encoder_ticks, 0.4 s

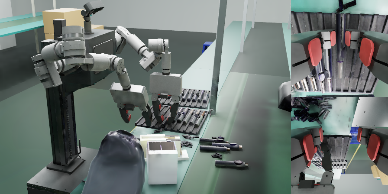R joints 19 63 -17 -115 -71 -43 -10, 316 -63 83, -1 55 -84, -100 0 1, 106. L joints -149 -112 150 -68 -44 111 17, 426 87 30, 0 -1 -100, -100 3 0, 37. Camera 935 -1681 852, -32 88 -34, 94 34 0
2269,2763,1852,744,1235,1556,1933,106,352,777,3752,1278,1550,3316,2236,37

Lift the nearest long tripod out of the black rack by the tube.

2271,2763,1850,738,1232,1559,1938,106,353,777,3753,1278,1550,3315,2236,32
